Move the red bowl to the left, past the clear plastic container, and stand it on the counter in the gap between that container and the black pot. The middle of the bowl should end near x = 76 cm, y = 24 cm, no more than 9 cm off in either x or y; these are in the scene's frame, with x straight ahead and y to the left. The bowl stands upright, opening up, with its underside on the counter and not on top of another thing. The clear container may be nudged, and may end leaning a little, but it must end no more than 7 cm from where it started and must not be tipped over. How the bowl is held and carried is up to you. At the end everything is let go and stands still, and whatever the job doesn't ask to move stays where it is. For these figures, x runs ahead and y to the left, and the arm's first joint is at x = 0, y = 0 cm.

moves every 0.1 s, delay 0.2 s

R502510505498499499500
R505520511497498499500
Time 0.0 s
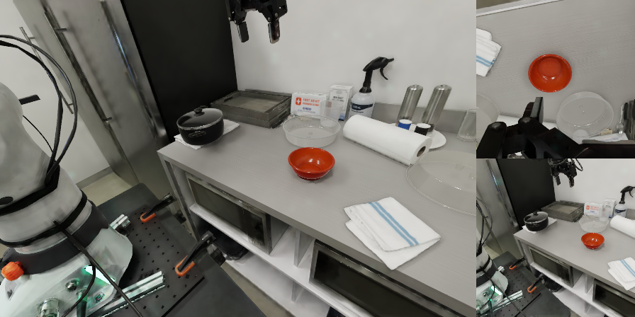C534 R512511379512598516436495577085e409429296

R509535520495496497494
R514547526493495496494
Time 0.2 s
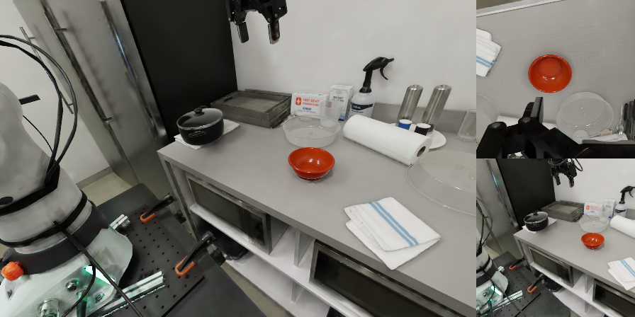C534 R511512379512598516436495577085e409429296

R518560533491494495490
R520568538490493494495
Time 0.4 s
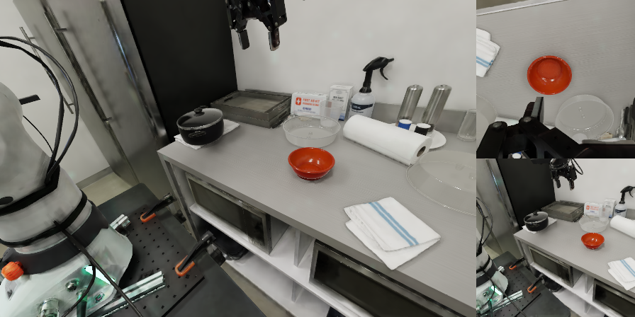C534 R512517382513598514434498575081e412429299

R523574541489493494490
R524576543489493494495
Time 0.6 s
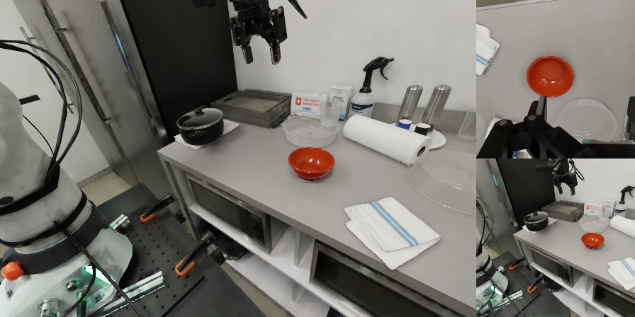C534 R514525386514598510432503573075e417429304

R527576544489493494490
R530575545489493494495
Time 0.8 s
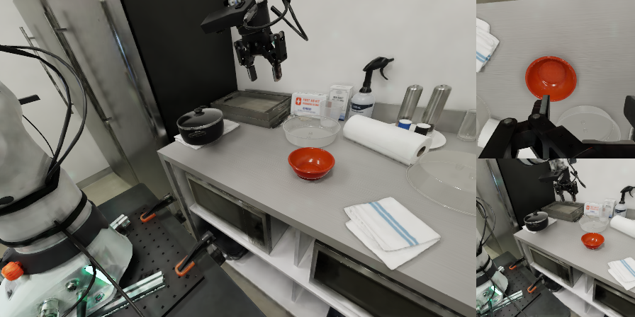C534 R515534389516598506430507571072e421429310

R531576544489492494490
R532577544489492494495
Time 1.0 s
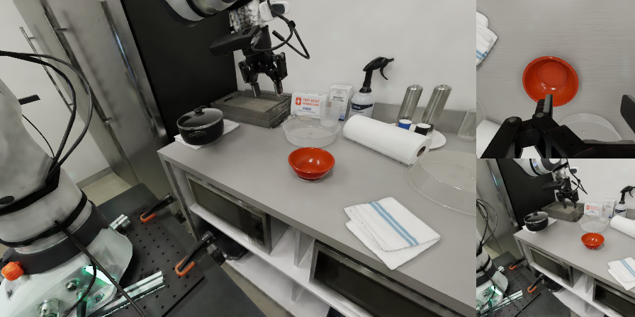C534 R518548395519598500426515566064e431432319

R533578542489492494490
R534579540490493493494
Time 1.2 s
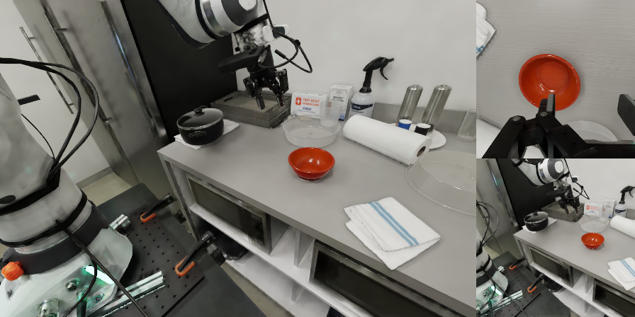C534 R520559400522597494424521562060e439436328

R534575535491493493493
R534570530491494493500
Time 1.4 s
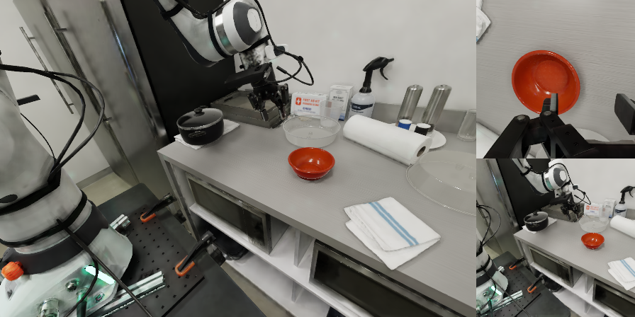C534 R523571405524596490422526557054e446441336

R532559523492495494500
R531550518494495494500
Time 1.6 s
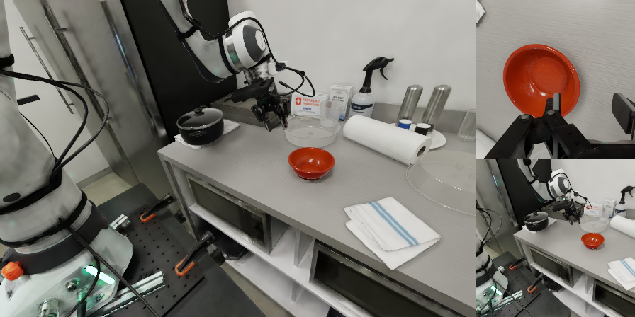C534 R526582409527595486421530553051e451448344

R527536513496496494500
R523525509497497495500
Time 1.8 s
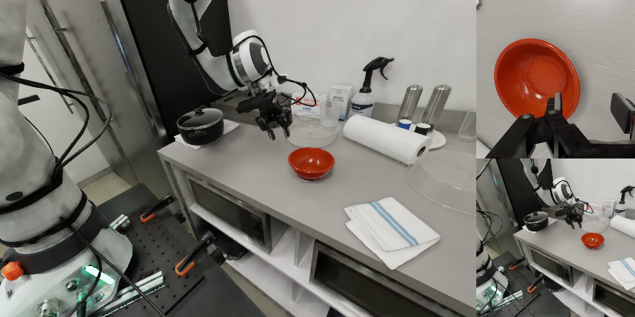C534 R529592411529594482420534549050e455455351

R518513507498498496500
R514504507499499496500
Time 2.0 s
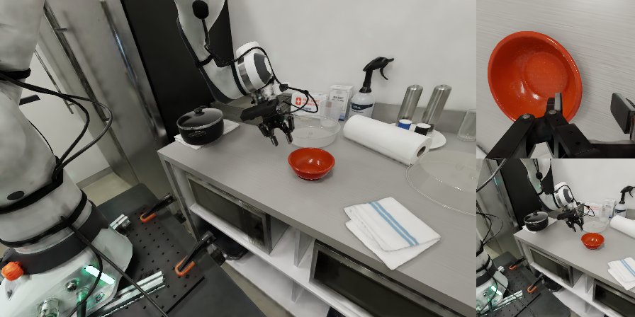C534 R531598412530593480419536547050e457460354

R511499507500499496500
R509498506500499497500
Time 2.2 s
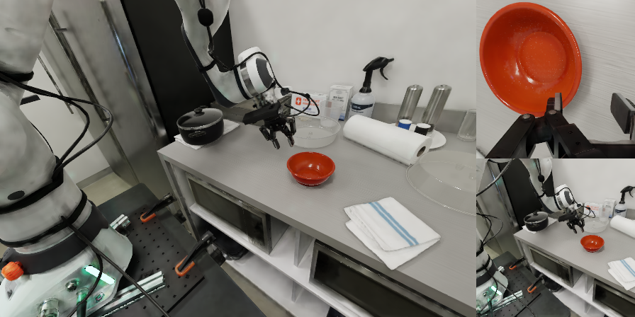C534 R532600412531593480419537546050e458462356

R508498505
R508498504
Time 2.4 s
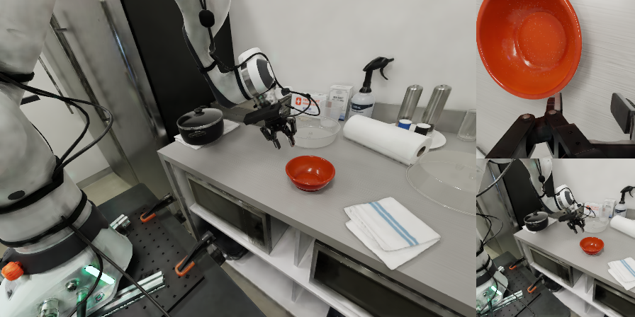C534 R533601412531593480419537545050e459463356

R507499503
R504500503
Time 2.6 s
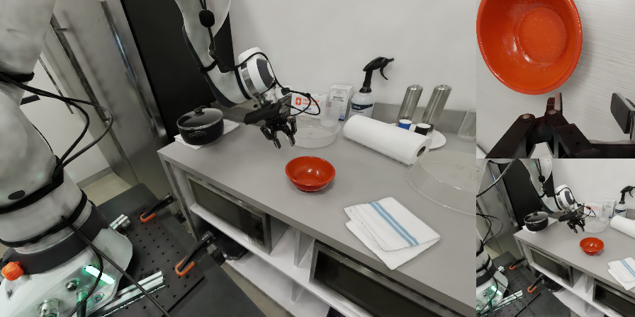C534 R534600413532593480419538545050e458463356

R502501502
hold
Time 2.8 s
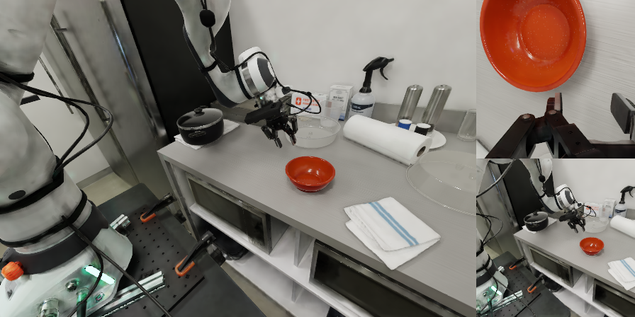C534 R535600413533592480420539545050e458463357

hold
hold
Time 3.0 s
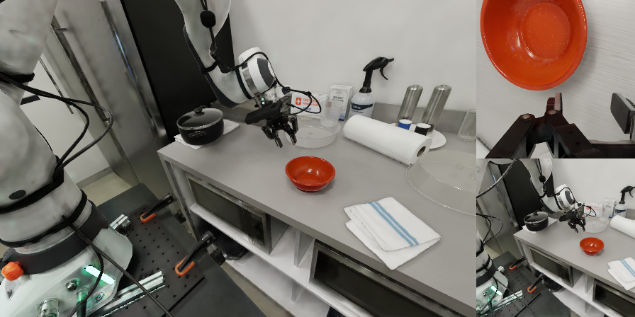C534 R535600414534592480420539545050e458464357

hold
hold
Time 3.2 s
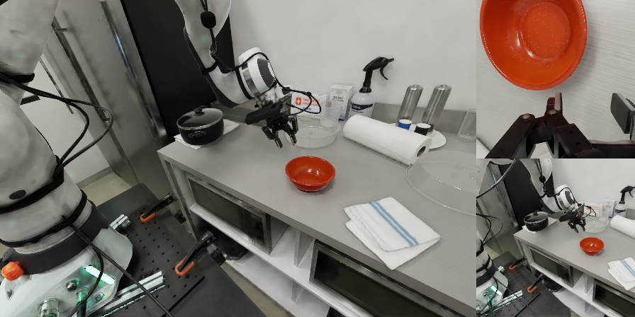C534 R535600414534592480420539545050e458464357

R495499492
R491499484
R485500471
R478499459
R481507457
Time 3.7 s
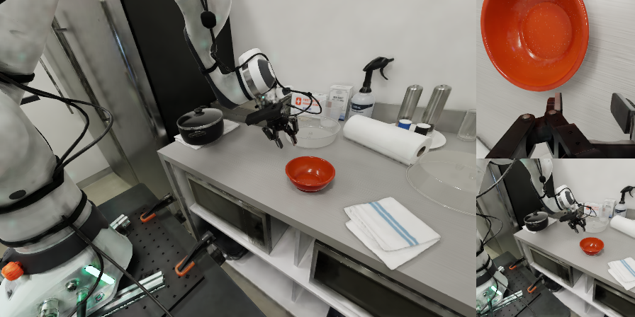C534 R536601413534592480420540545050e458464357

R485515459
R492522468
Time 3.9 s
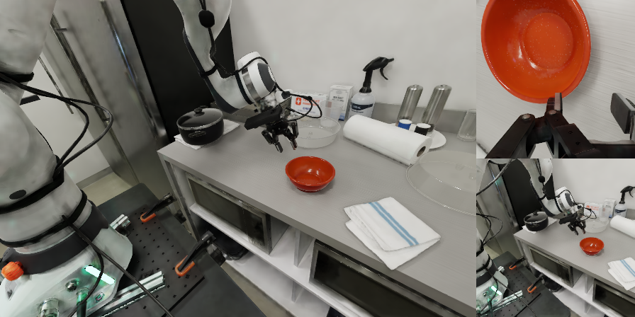C534 R534603408535592480420540545050e458463356

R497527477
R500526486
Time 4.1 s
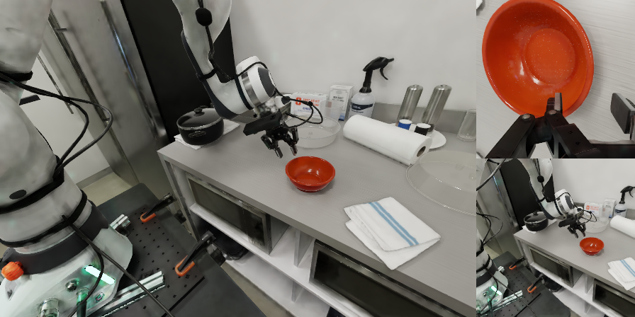C534 R533605402535592480420540545050e458462355

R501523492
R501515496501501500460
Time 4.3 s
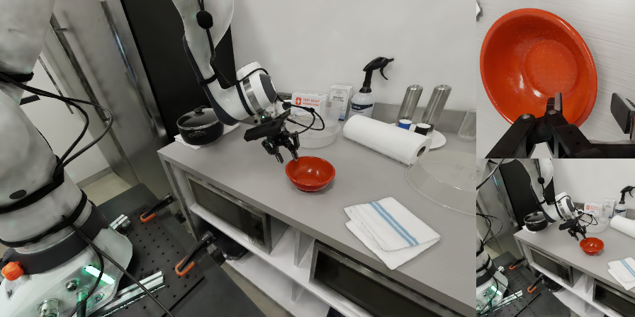C534 R534609399534592480420540545050e459463356

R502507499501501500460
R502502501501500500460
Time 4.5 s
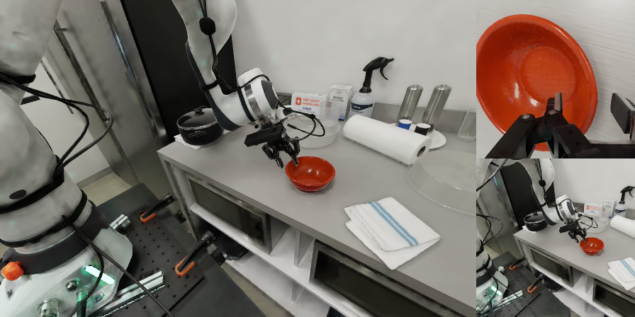C534 R533612397534592480420539545049e460465357

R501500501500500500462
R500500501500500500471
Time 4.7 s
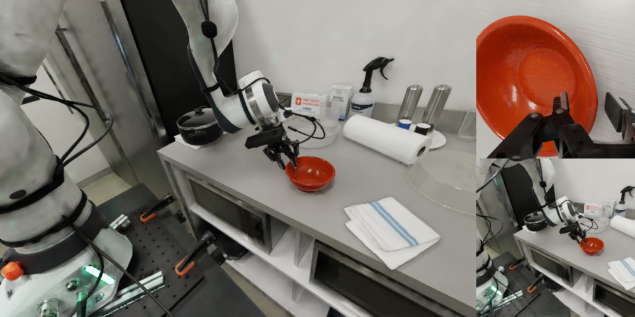C534 R534614397534592480420539545039e461466357

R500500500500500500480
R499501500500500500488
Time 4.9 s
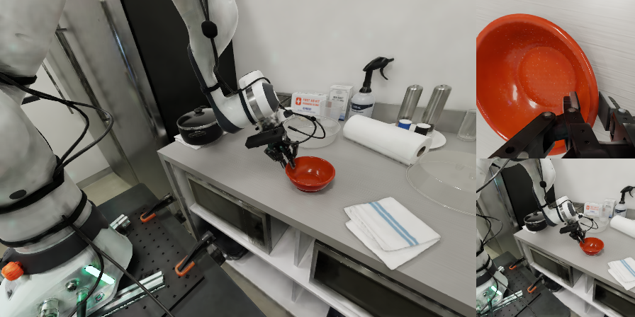C534 R534614397534592480420539545016e461466357

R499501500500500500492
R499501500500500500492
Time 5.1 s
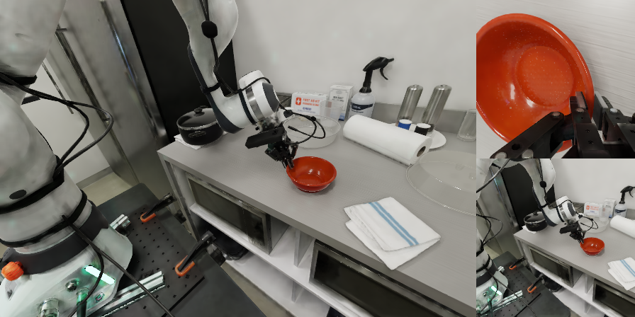C534 R534614397534592480420539545009e461466357

R499500500500500500492
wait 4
R499491501
R499481501
R496467506
R494454511
R489452513
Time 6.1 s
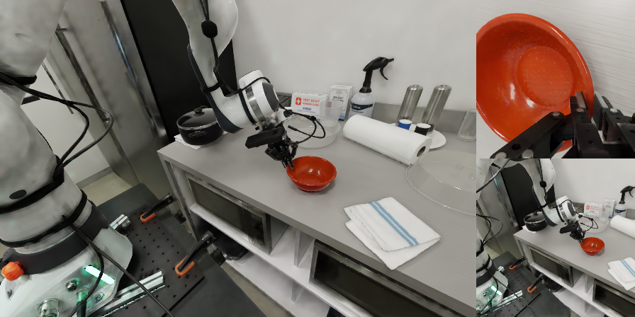C534 R534613398534592480420540545009e461466357

R485456511
R484470503497500503492
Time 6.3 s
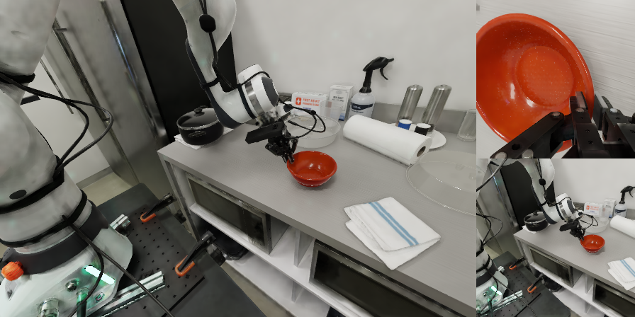C534 R535610400535592482420540546009e460464356

R486481496497500503492
R488489491497501504492
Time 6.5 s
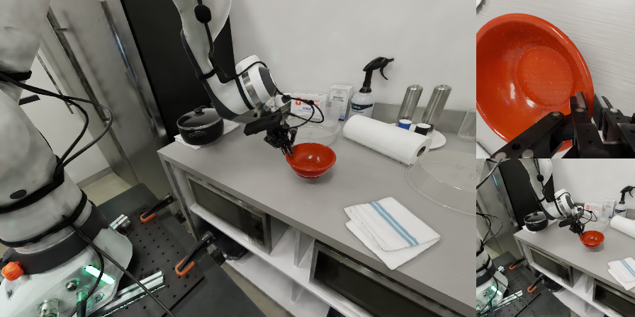C534 R534602405537591483421540546009e458461355

R490493489497501503492
R491492489497501503492
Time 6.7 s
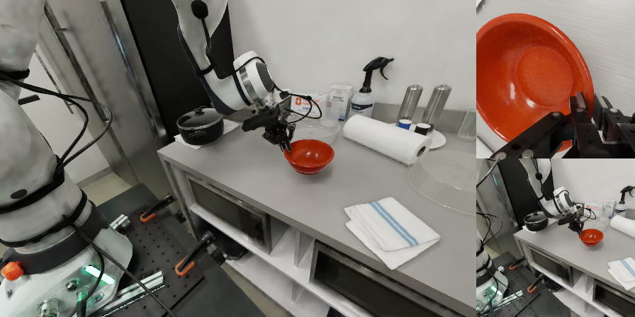C534 R533601406537591483421540546009e457460354

R492492490497500503492
R493491492498500503492
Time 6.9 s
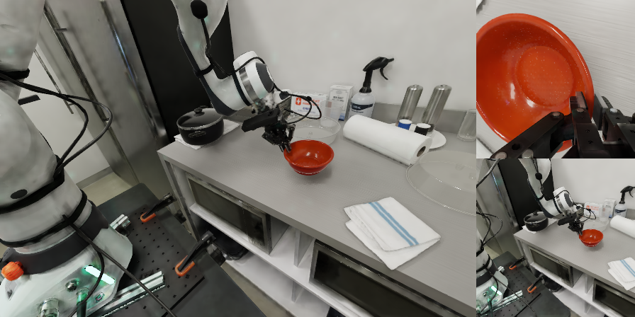C534 R533601405536592482421540546009e456459354

R495493495
R497495497
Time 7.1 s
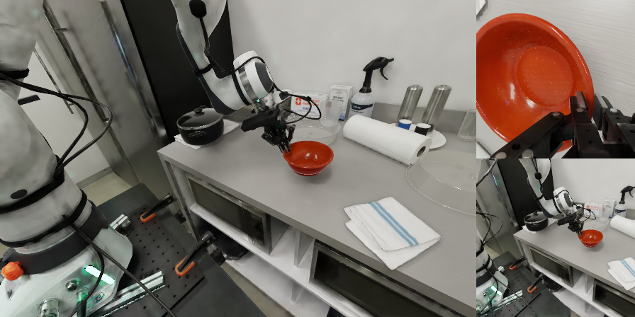C534 R532600404535592481420540546009e456459354

R499499498
hold
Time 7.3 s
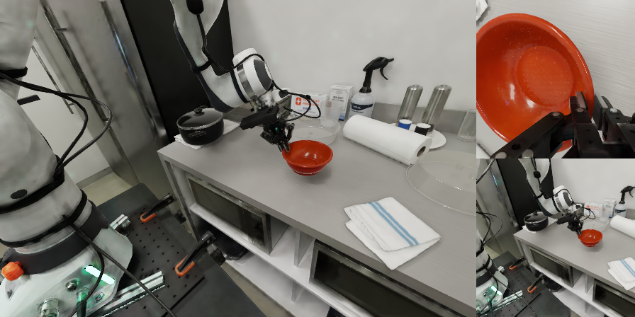C534 R531599403534592480420539545009e456457353

R501503500
R502502501
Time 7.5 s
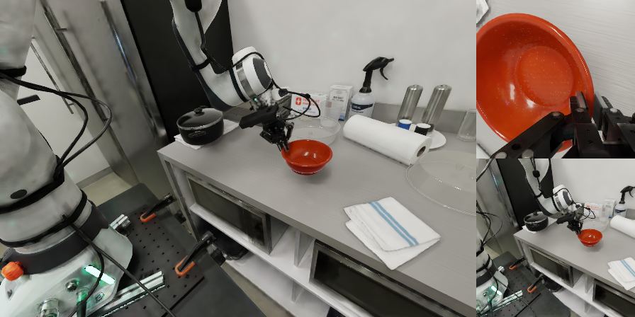C534 R531598403534592480420539545008e455457352

R502502502
R501502502
